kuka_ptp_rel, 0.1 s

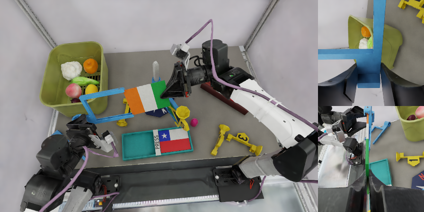R joints 27 86 78 -17 -68 3, 257 0 328, -12 98 -15, 89 4 -45, 4. L joints -17 19 38 -41 0 75, 210 280 252, 88 -27 -39, -44 -15 -89, 40. Camera -33 32 816, 45 -3 -89, -7 -100 -1

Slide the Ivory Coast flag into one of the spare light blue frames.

R: PTP_REL {A1 0.09, A2 -0.12, A3 -0.19, A4 0.26, A5 0.17, A6 0.20}
R: GRIP(0.0)
L: PTP_REL {A1 -0.06, A2 -0.16, A3 -0.09, A4 0.07, A5 -0.05, A6 -0.07}
L: GRIP(0.0)
